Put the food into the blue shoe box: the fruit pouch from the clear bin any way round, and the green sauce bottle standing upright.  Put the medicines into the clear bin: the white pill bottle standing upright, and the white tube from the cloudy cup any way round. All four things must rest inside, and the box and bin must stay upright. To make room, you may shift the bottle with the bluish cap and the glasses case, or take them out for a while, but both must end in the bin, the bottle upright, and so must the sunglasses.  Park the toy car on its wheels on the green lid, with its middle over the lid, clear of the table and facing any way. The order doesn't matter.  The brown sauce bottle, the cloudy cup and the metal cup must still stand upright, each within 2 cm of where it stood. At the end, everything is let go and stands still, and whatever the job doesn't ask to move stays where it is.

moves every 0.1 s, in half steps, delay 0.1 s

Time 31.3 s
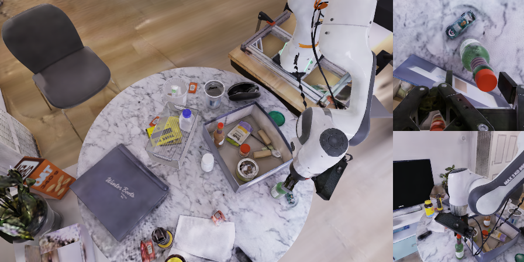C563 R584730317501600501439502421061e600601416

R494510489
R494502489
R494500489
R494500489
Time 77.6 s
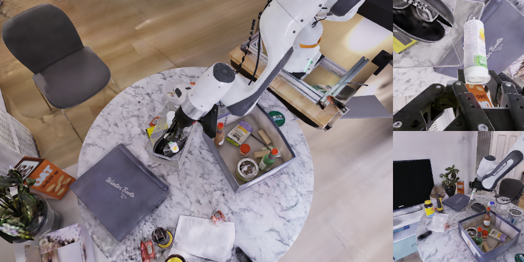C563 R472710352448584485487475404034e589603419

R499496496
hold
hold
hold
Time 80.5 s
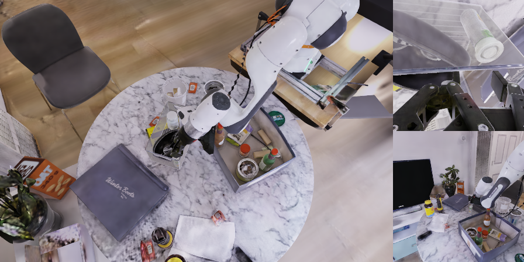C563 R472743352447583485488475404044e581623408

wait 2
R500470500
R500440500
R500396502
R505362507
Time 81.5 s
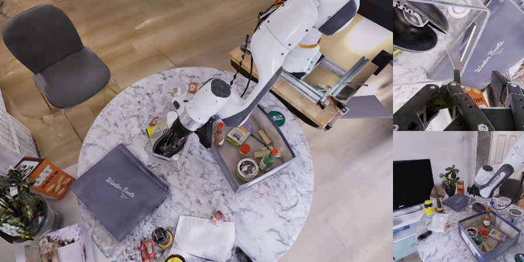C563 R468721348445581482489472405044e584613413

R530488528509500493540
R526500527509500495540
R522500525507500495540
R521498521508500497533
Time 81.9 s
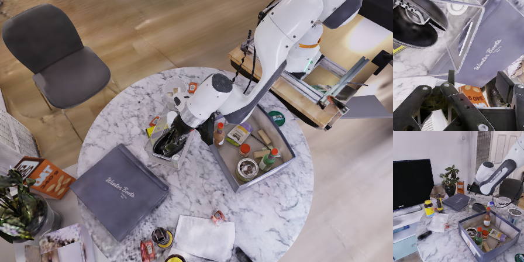C563 R470718349446582483489473404061e586610415

R519494518506500497523
R514490512504502497513
R509492507
R505494503
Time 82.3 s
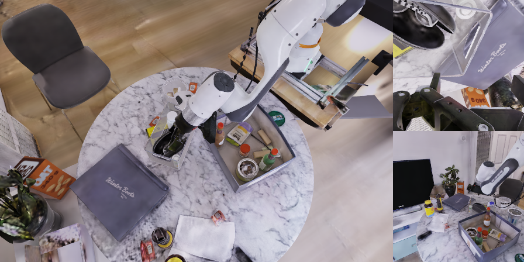C563 R472718351447583485489476404088e587608415

hold
R498504498
R495504497
R495504497
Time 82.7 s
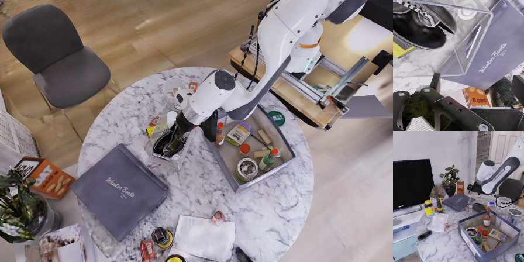C563 R473717352447584485489476404088e588607416

R495504497
R495504497
R495504497
R495504497
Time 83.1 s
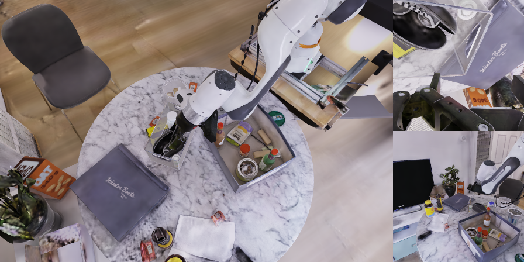C563 R473717352447584486488476404088e588607416

R495504497
R495502497
R495502497
R495500495
R495500495
R495498495
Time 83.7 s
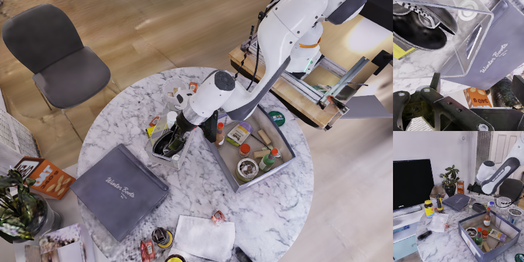C563 R473718352447584486488476404088e588607416

R495498497
hold
hold
hold
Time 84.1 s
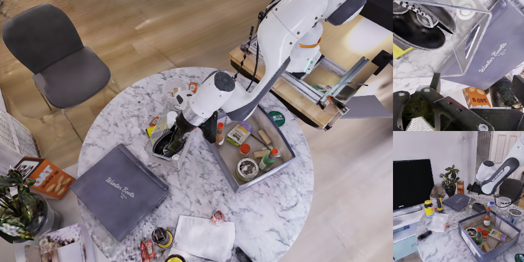C563 R472717351447584486488476404088e588608416

hold
hold
hold
hold
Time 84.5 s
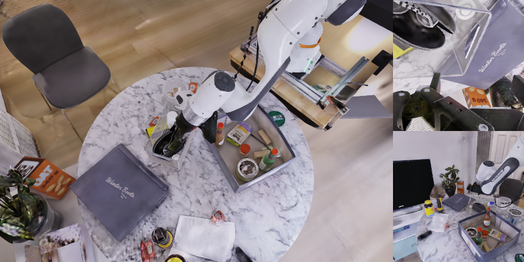C563 R472717351447584486488476404088e588608416

done
